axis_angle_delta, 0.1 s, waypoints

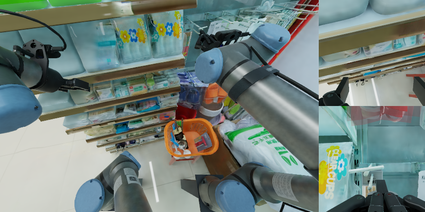R 627 -190 1386, 96 25 14, 25 -97 -1, 1. L 373 349 1286, 48 2 -87, 3 -100 -1, 88. Camera 69 0 1617, 55 2 -83, 1 -100 -2

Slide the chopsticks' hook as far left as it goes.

right position: -0.3 0.9 0.0; rotation: -0.81 -0.56 -0.17 0.3; gripper: 0.0
